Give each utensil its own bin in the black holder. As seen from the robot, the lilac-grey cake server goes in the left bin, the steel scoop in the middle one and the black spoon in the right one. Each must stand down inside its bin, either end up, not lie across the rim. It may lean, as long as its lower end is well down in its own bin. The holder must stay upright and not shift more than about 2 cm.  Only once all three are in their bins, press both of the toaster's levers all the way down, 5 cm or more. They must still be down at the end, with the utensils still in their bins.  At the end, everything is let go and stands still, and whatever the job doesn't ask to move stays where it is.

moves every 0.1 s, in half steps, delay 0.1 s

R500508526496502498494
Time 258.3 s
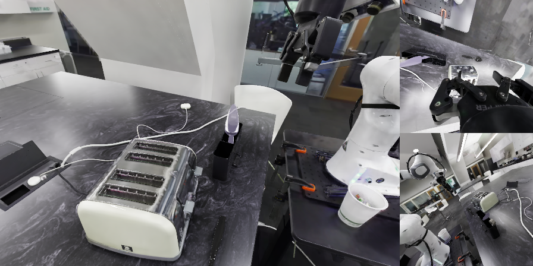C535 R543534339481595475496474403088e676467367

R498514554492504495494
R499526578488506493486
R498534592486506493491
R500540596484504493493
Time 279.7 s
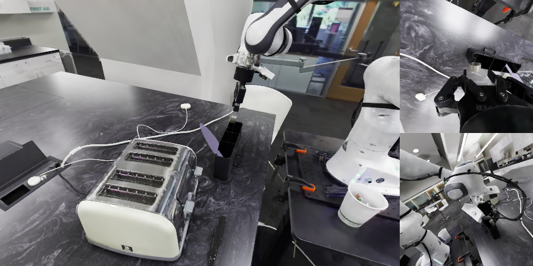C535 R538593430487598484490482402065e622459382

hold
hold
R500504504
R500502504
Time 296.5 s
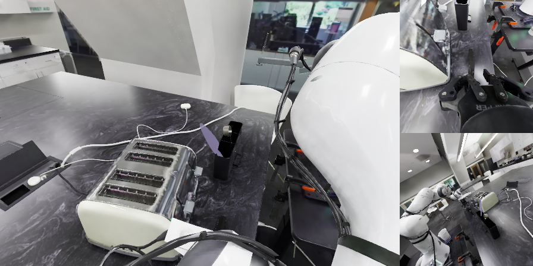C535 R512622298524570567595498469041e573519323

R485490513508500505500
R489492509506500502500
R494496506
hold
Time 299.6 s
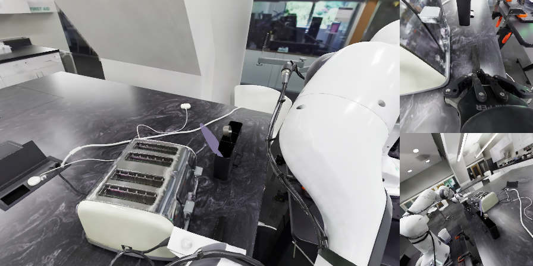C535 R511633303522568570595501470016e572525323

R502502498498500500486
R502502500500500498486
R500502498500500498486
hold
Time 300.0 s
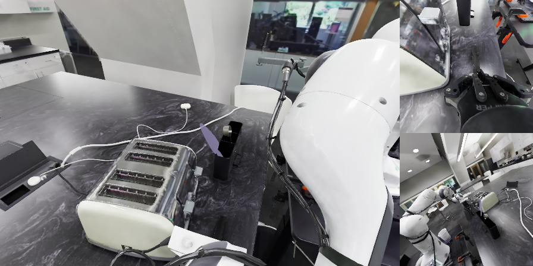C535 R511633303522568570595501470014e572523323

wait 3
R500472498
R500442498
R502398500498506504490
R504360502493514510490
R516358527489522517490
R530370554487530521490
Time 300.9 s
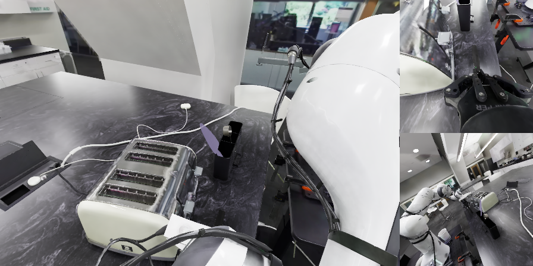C535 R509621302521570568594504467014e573516325

R543404579486534525490
R550434594486534527490
R550460586488528523490
R554468586488528523490
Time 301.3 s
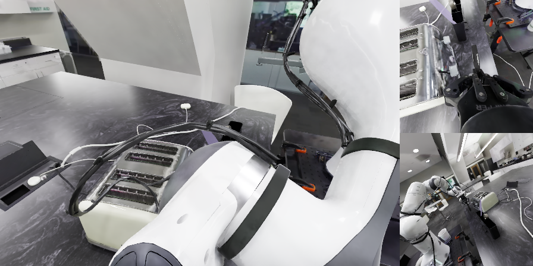C535 R510606311522577560587513453014e577496335

R552470586486528523490
R547470579486526523490
R544464585486528525490
R544460587486528527490
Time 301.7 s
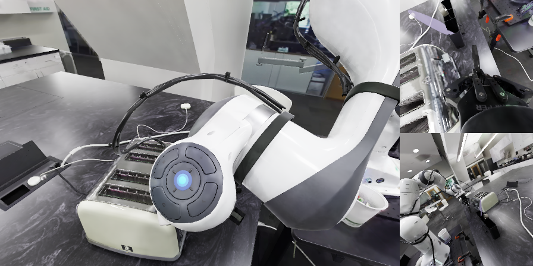C535 R514602323521582554578519441014e584482344

R543462581486526525490
R543460581486528525490
R541458583486530527490
R535462577486528525490
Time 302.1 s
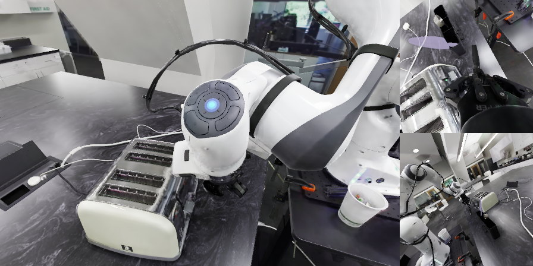C535 R518598336518587547567524430014e593472353

R535460579484528527490
R533458578484528527490
R531460574486526527490
R531458576486526527490
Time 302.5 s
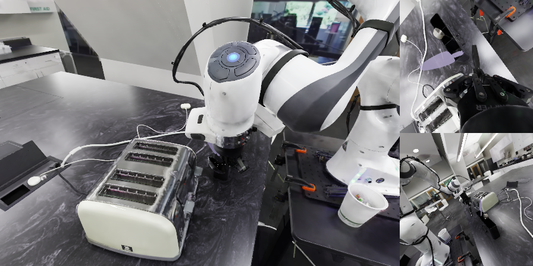C535 R521594348513591540554527420014e604465360

R529458578484528527490
R527458574484526527490
R525458578484528527490
R525456578486528527490
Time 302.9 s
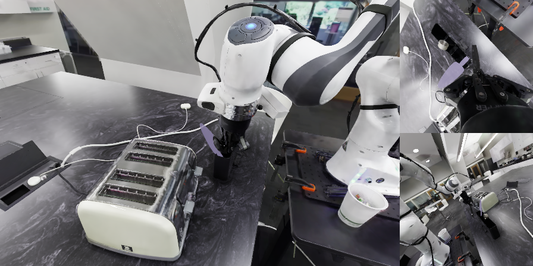C535 R524589361507594533540528412014e615460365

R523456576486528527490
R521456576486526527490
R519454577486526529490
R517456577486526529490
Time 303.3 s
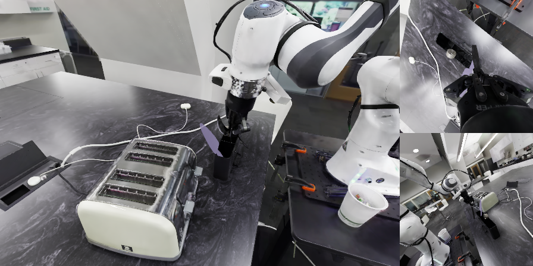C535 R526584374500596527524527407014e627458370

R515454579486526529490
R515454581486528529490
R513454579486526527490
R513454579486526527490
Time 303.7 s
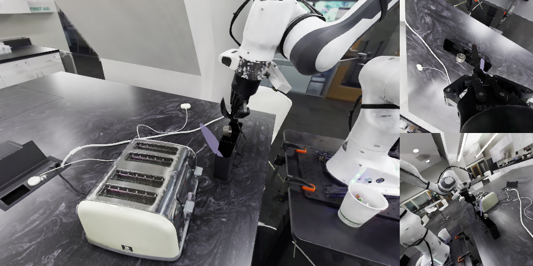C535 R528579387491597522508523403014e637457373

R511454579486526527490
R509454579486526527490
R509454581486526527490
R508454583488526527490
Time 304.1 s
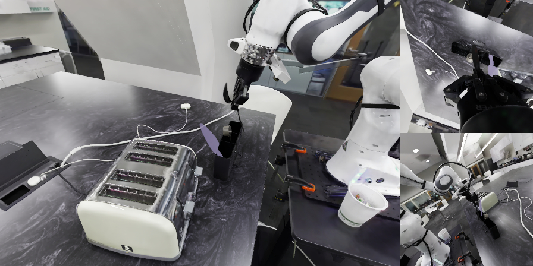C535 R530574400482597518491517402014e646457375

R509454579488522527490
R506464555491514521490
R505470546491514519490
R503476542491514519490
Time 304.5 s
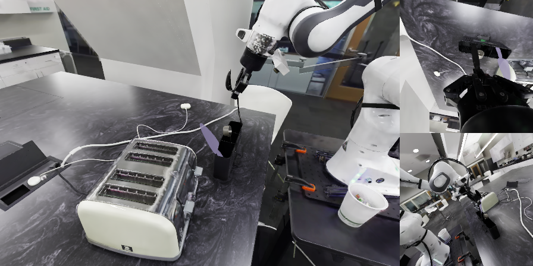C535 R531570411474595516477510403014e652458375

R501478544493514520490
R501480542493514520490
R502482528495508514490
R501490520497506512490
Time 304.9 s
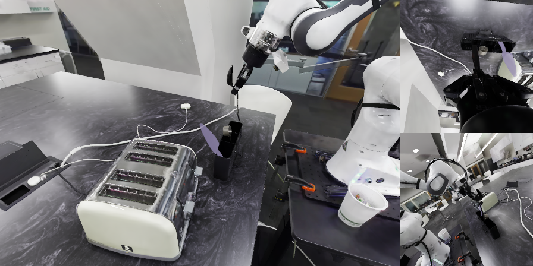C535 R532568417468593515468505405014e654459376

R499496516497504510490
R499502516497504508490
R499504518497504508490
R497506520497504508490
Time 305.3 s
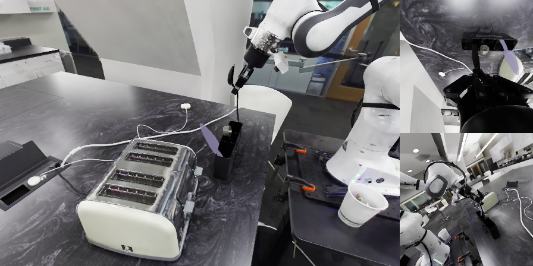C535 R532569418465593515466502406014e654459376

R497508522497504508490
R495506520500502506490
R493502518
R493498516
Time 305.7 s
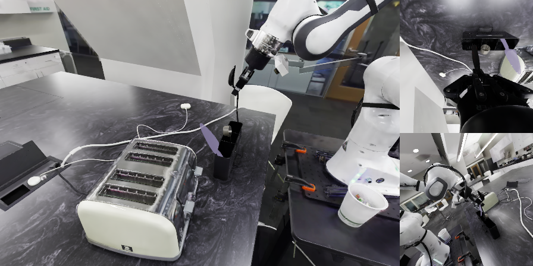C535 R533571420463592514464500407014e654459376

R491496513
R493494514
R493494514
R493496514
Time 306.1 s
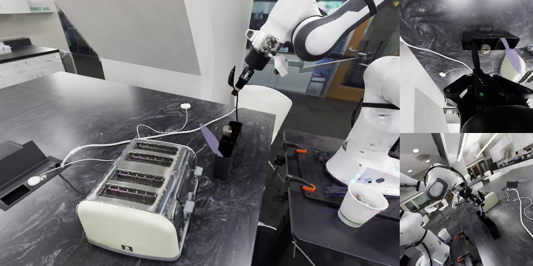C535 R533571420463592515463500407014e654459376

R495498510
R495498508
R496498504
R496496504
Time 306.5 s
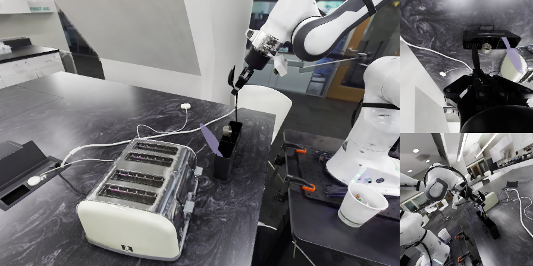C535 R532571421462591515464500407014e653459376

R496498502
hold
hold
hold
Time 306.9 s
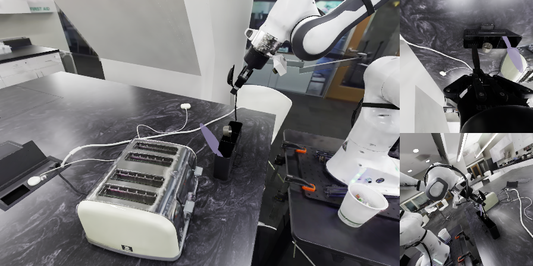C535 R532570422462591515464500407014e653459376

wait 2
R500522498498500496490
R500544498
R498572498499500492490
R496592498499500490490
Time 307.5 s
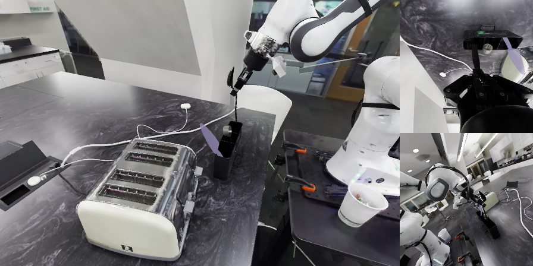C535 R532573422463592515464500407014e650458377

R496592496499498490490
R496596496497498490490
R496598498497498490490
R494572500498498494490
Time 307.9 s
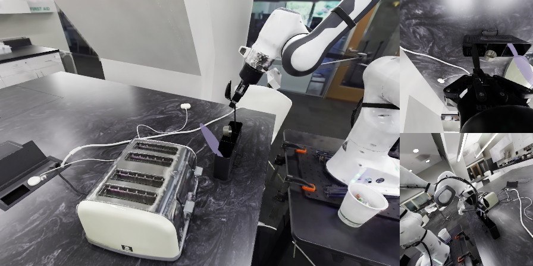C535 R533586421468594513464501407014e638457379

R494566502500500494490
R492562503501500492490
R494562502499500492490
R492560503499498492490
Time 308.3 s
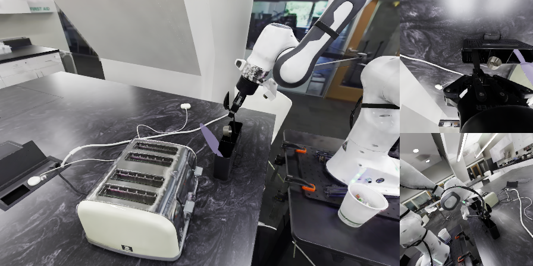C535 R533597421472595512464501407014e626458380

R492542503
R492526503
R494510504502500500522
R498502504502500502522
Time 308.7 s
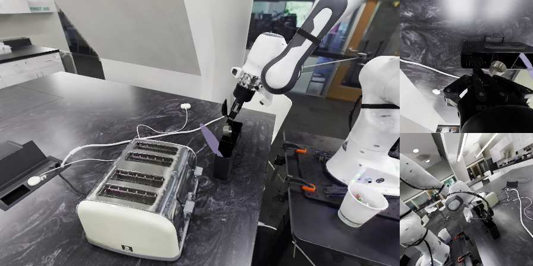C535 R532603421476596511465502406014e617460379

R498498502500500502522
R500496500500500502513
hold
hold
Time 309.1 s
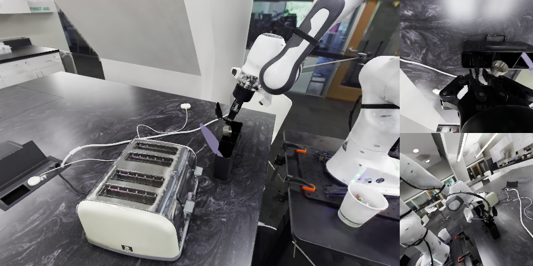C535 R532604422475596511465502407036e616460379

R500498496
hold
hold
hold
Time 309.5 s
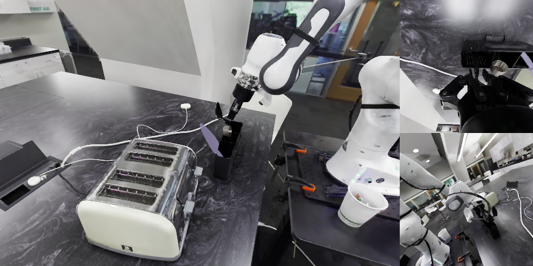C535 R531603422475596511465502406036e616460379

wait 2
R521482491
R539464483
R548428473
R555396464496500500500
R534400446494500498491
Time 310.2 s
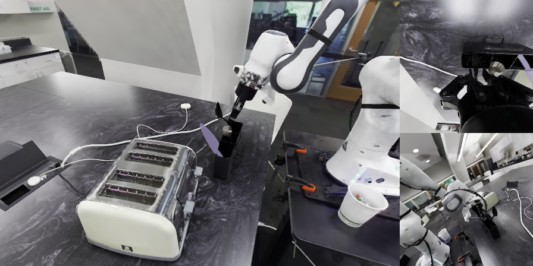C535 R534600420475596512466503406036e623459380

R511418429496498498491
R494444417498496496494
R484472413498496494493
R480488414501496492492
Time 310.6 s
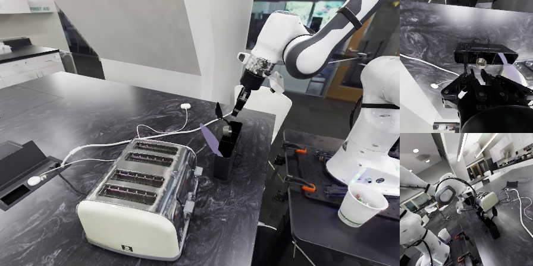C535 R534587410474596509469500405026e640457379

R476496414501498492495
R470498416501498492493
R461498417499498492493
R457500421499500492495
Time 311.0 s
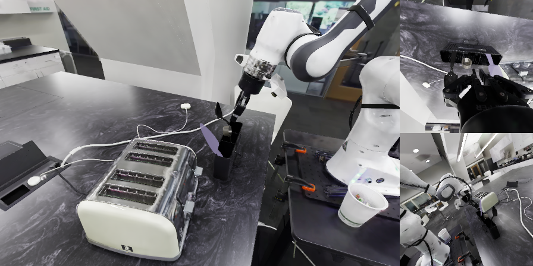C535 R530586396475596507473500404015e640457377

R453504423501500490500
R449510422501500490500
R449514422501500490500
R445518422501500488493
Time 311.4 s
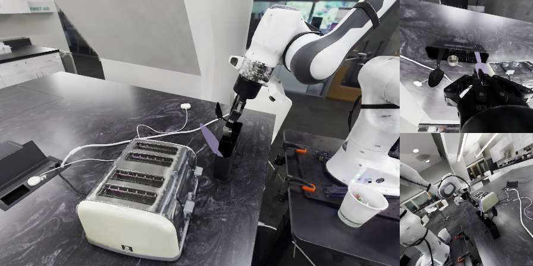C535 R524585383475597506475500403012e635457375

R445520422501500488493
R443520422501500488500
R441522420501500490500
R441524420501500490500
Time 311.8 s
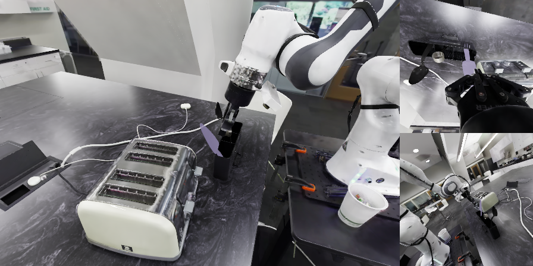C535 R517586371477597505478500402006e628457372

R441526420501500490500
R445526426499500490490
R448526432499500490495
R456526443501500490500
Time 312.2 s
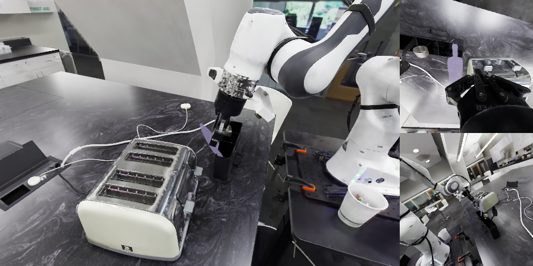C535 R509588359478598503481499402002e619459369

R463524453501500490500
R471522460501502490500
R480518473501504492500
R484520477501504492500
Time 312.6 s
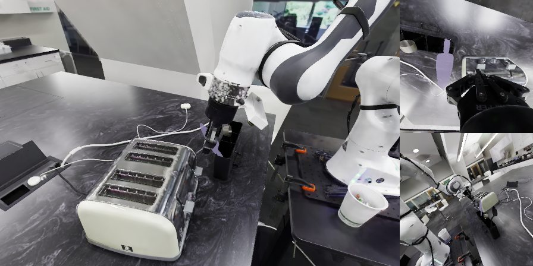C535 R504589352479598503483499401000e613460367

R487522481501504492500
R489524481501504492500
R489524479501504492500
R490526477501504492500
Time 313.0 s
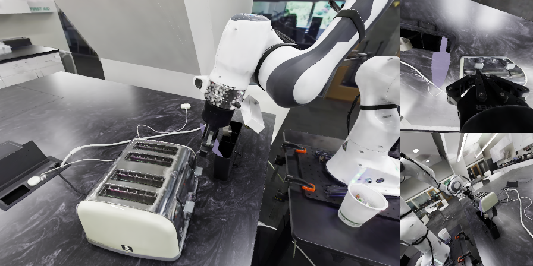C535 R502590350480598503483499401000e611461366

R490526477501504492500
R491522481500504494500
R495518488500504494500
R497516490500504494500
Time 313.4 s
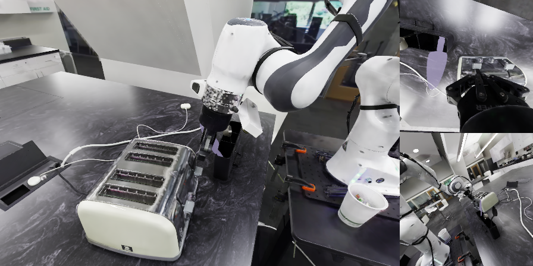C535 R501592349481598503484500401000e609462365

R497514492500504494500
R497512492500504494500
R499512492500504494500
R498512494500504494500
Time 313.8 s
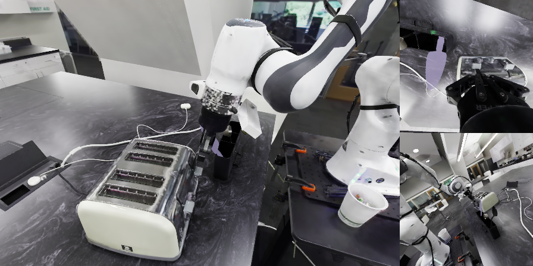C535 R501593348481598503483500401000e608462365

R498510496
R498506500
hold
R500498504
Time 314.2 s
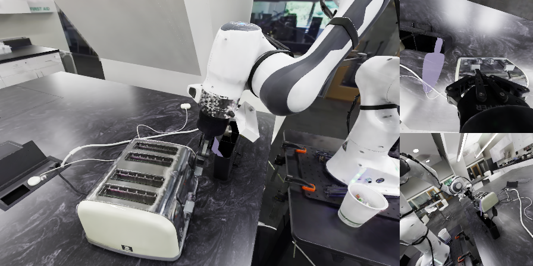C535 R501594347483599503482500402000e606463364

R502496504
R502496504
R504498502
R504498500
